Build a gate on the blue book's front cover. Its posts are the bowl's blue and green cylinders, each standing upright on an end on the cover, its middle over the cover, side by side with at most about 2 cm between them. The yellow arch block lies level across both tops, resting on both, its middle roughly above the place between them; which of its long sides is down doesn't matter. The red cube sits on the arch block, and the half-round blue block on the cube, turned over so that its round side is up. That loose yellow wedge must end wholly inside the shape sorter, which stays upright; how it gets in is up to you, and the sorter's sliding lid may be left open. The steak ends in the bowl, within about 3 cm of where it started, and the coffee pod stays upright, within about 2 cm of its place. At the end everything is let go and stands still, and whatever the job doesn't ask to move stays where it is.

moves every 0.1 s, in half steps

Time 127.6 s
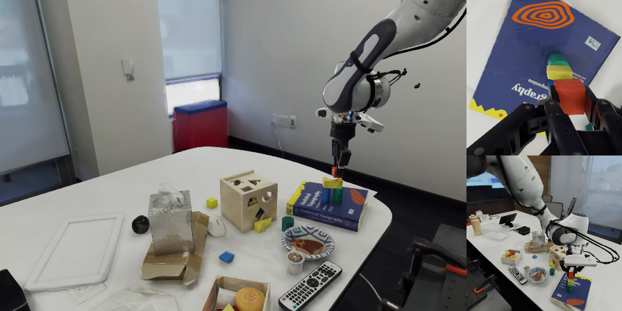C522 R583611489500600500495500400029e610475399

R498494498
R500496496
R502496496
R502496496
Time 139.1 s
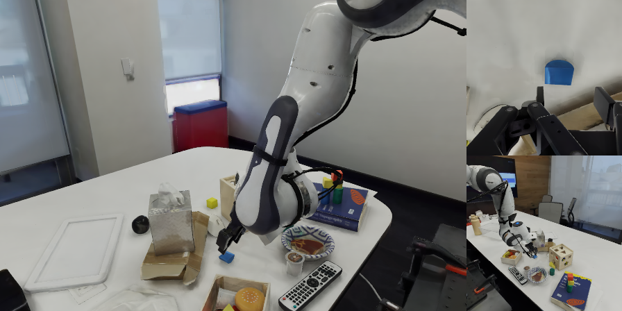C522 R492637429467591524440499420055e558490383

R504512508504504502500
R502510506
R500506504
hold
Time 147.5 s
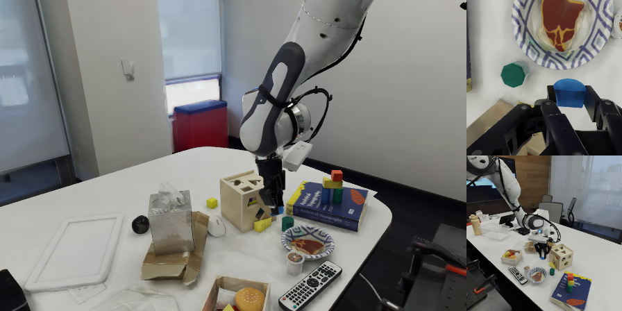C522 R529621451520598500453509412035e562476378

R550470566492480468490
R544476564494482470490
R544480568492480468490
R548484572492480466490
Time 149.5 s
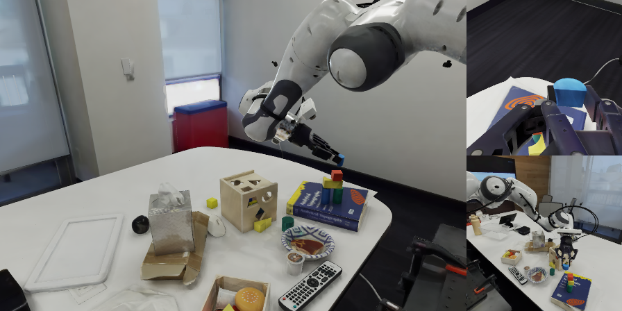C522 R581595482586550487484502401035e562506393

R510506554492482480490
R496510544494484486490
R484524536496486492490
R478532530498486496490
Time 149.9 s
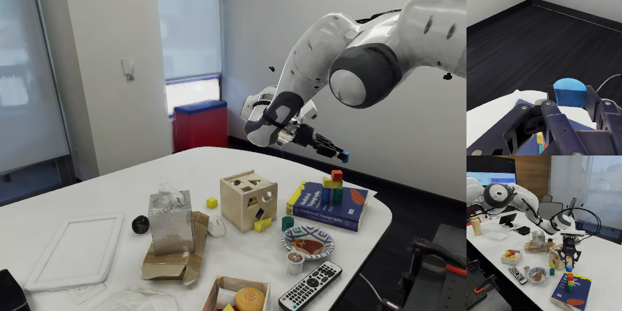C522 R585595486589544487486500401035e563513395

R474538528500486498490
R476538526500486498490
R476538524500486498490
R478538524500488498490
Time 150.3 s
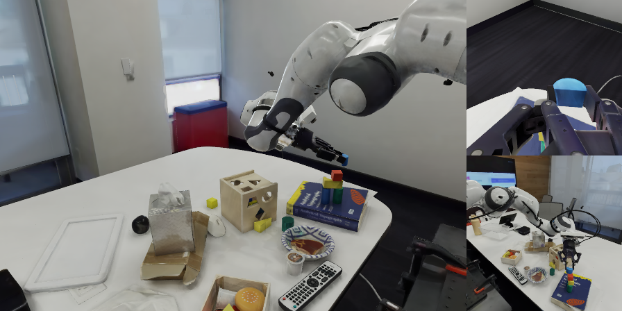C522 R585598486590543488487500401035e564516395

R478536524500488498490
R476530522500488498490
R476526522500488500490
R474520520500488500490
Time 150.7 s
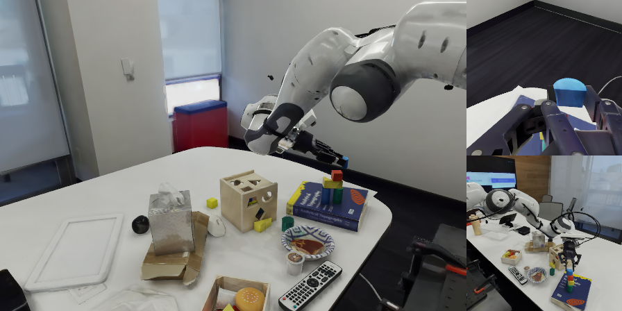C522 R585600487590542488487500401035e564519396

R474518520500488500490
R474518520500488500490
R474518518498488500490
R478516518500490500490
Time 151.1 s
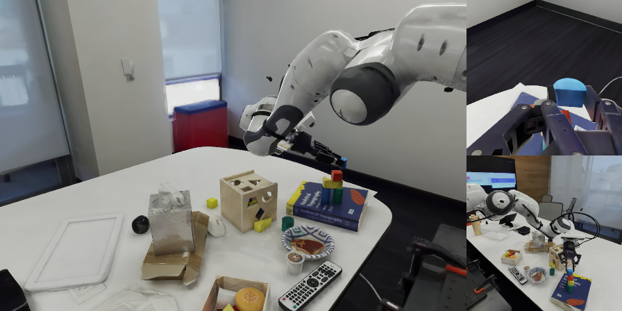C522 R584601487590542490489499401035e564520396

R482510516500492500490
R486504512
R492498508
R498494504
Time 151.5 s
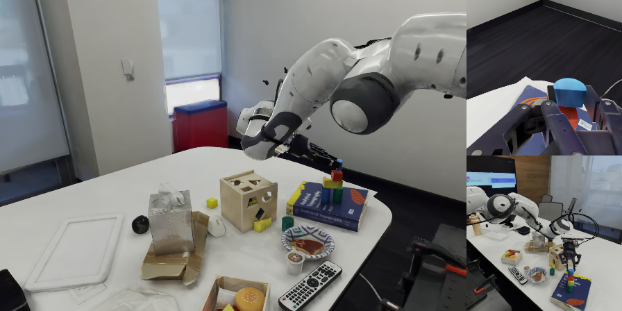C522 R582602489590542493493500400035e565524396

R500494500
R502496496
R502498496
R502500496
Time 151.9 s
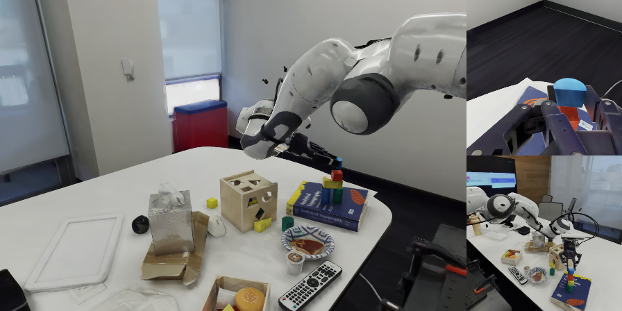C522 R582602489591542493492500400035e565524396

R502500496
R502502496
R500502496
R500502496
R500502496
R500502496
R500502496
R500502496
R500500496
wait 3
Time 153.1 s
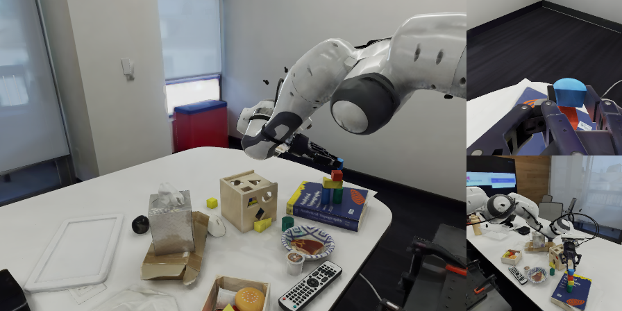C522 R582602489591542493492499400035e565524396

hold
R496504500
R496512500502496500490
R496516500
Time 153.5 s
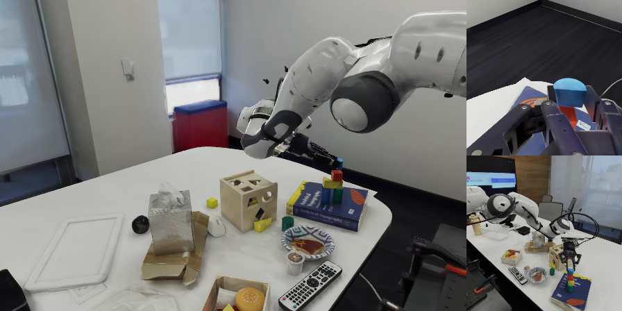C522 R582602489590542492492499400035e565523396

R498520502
R496520502502494500490
R496516504504494500490
R498512504504496498490
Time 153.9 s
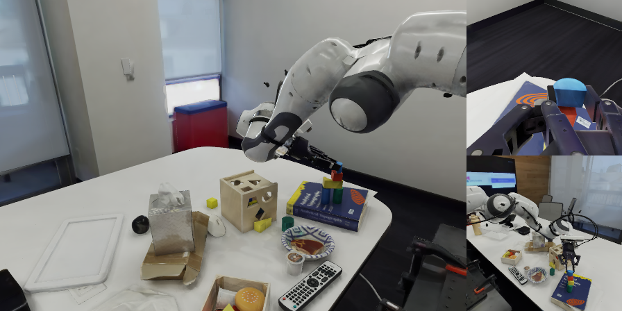C522 R582605488590543493494498400035e564523395

R498504504
R500502506
R500502506
R500502506
R500502506
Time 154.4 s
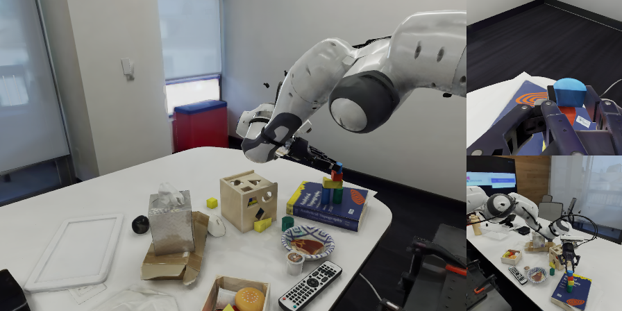C522 R582605488590543494494498400035e564523395

R500502506
R500502506
R502502504
R502502504
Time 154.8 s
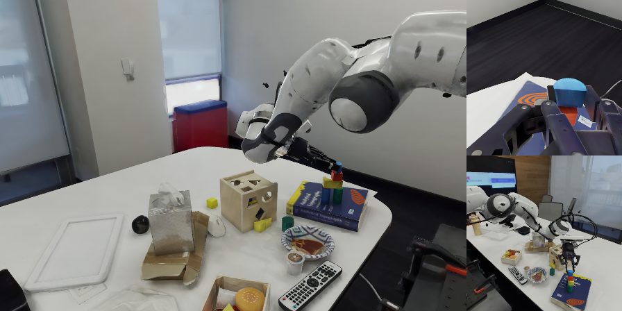C522 R581605489590543495494500400035e564523395

R502502502
hold
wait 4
R500500502500500500531
R500500502500500500531
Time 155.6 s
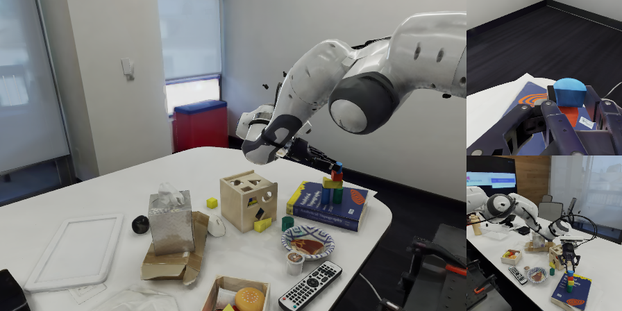C522 R582605489591542495495500400035e564524395

R498500500500500502531
R498500500500500502525
R498500500500500502516
R500500498500500500508
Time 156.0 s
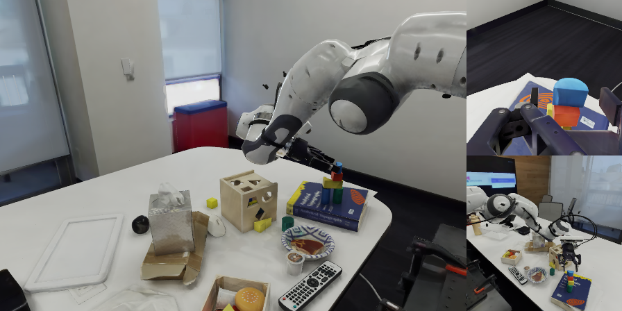C522 R582605489591542496495500400066e564524395

hold
hold
hold
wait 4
R500498498500500518500
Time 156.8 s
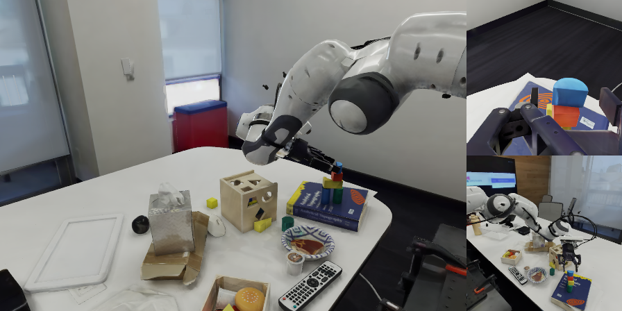C522 R582606489591542496496500400066e564522395

R500496500500500534500
R502490494500502548500
R500484480498506558500
R496484470498508562500
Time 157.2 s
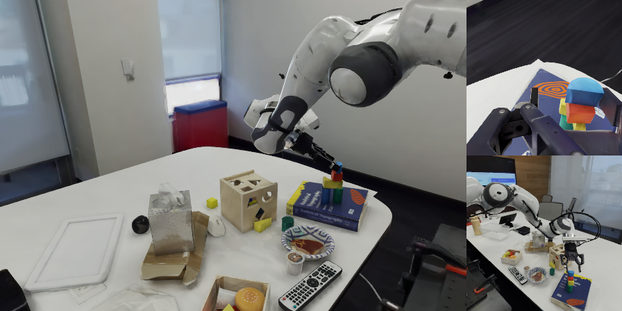C522 R583606493583555500498503400066e564512395

R494486464496506564500
R494490464494504564500
R494492464494502564500
R494492468494500566500
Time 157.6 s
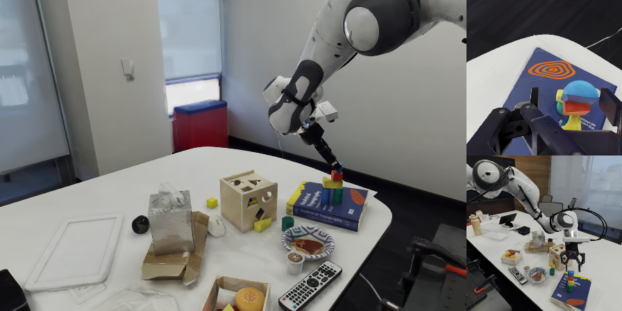C522 R583606492562579499494504400066e571491394

R494490472494498564500
R494488476496498564500
R492488478496496564500
R492488482498496564500
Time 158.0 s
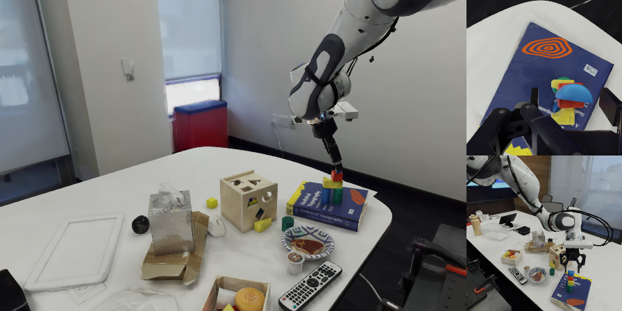C522 R583606491540592499493502400066e580480394

R492488484498494562500
R494488488500494562500
R494488490502494560500
R494488494502494560500
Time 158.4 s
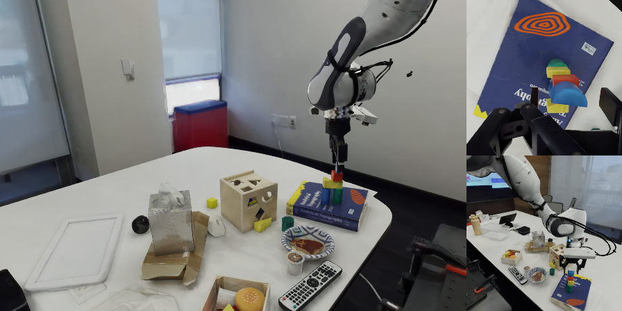C522 R583607489507600499492500400066e594473395

R496488496504494560500
R496486498504494560500
R496486502506494560500
R496486504506494560500
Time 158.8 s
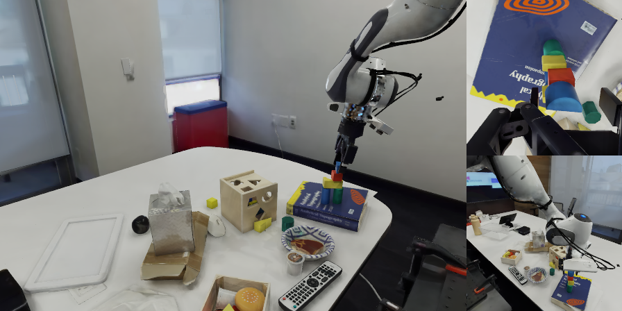C522 R582608488482598500491498400066e606471396

R496486506508494560500
R498486510508494542500
R498490514508494526500
R492492514506494514500
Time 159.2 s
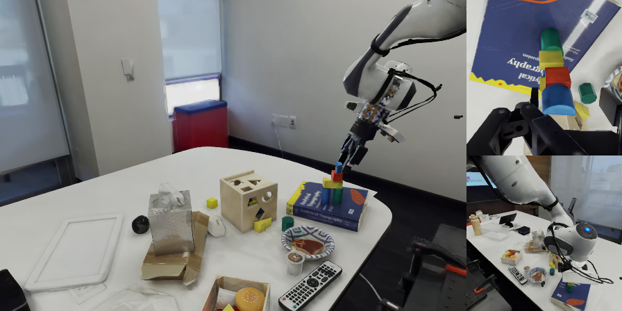C522 R584607487461592501492498400066e618471397

R484492514506494510500
R484492516504496508500
R492494516504496506500
R500496516504496506500
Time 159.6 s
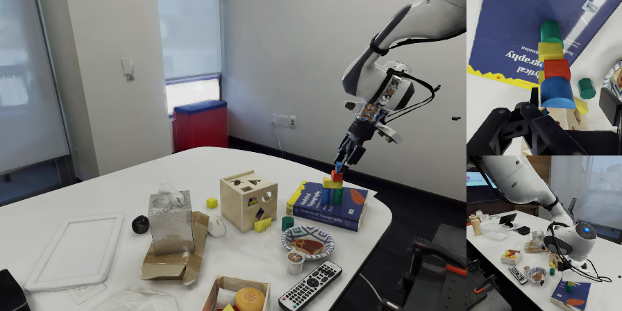C522 R582607487459591501493498400066e619471397

R502496516504498504500
R502498514
R500500510
R496502504
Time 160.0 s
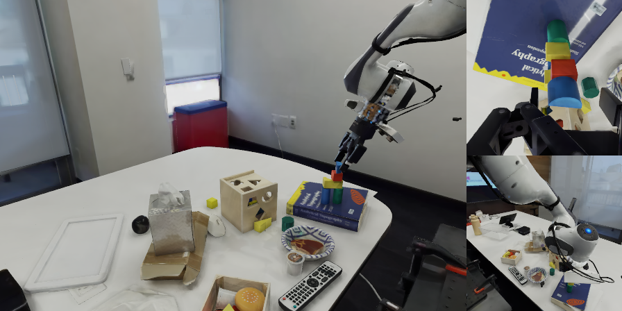C522 R582606489458591503494501400066e620472397

R496502500
hold
hold
hold
hold
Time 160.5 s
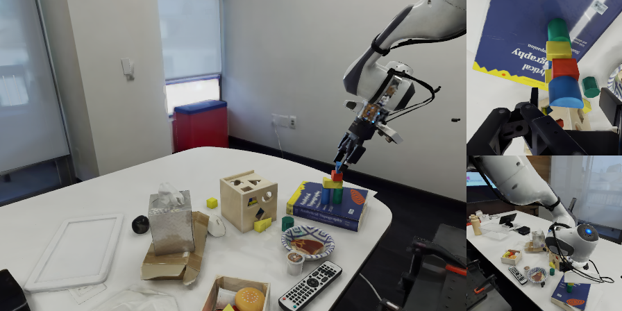C522 R582607489458591503494500400066e620473397

R500498498498500500460
R500498498498500500460
R500498498498500500460
R500498498498500500460
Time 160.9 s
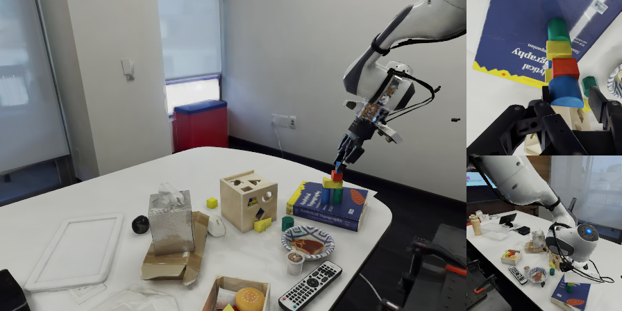C522 R582607489457590503494500400045e620473397

R502500498500500500460
R502500498500500500464
R502500498500500500465
R502500498500500500465
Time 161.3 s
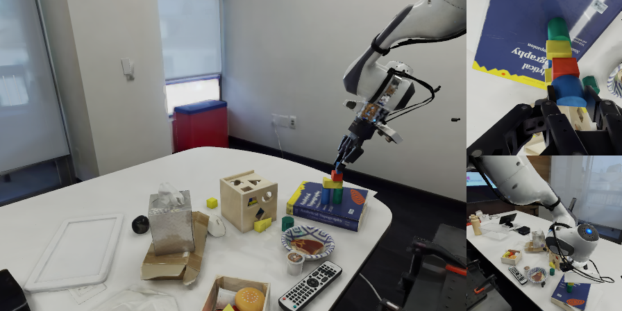C522 R582607489457590503494500400035e620472397

R502500498500500500465
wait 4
R502468498
R500434498
R500430498498500486490
R502432498496498472490
R502456494494498454490
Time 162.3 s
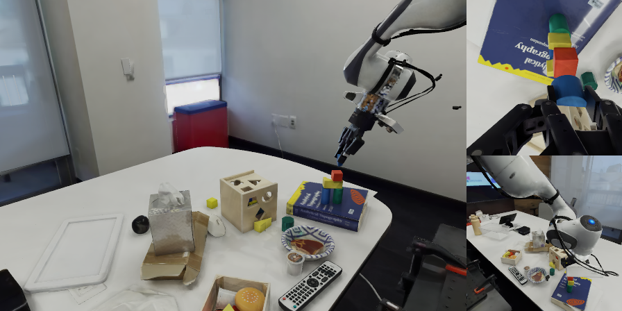C522 R582600490459591502495500400035e618469395

R500478492494498444490
R496492496494498440490
R500496498494498440490
R506498504496498438490
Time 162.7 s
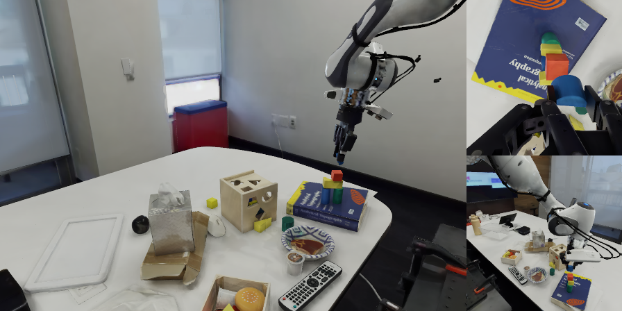C522 R581598488485599497498497400035e607467393

R510496508496500438490
R508500514498500438490
R506504518498498438490
R504508522500498438490
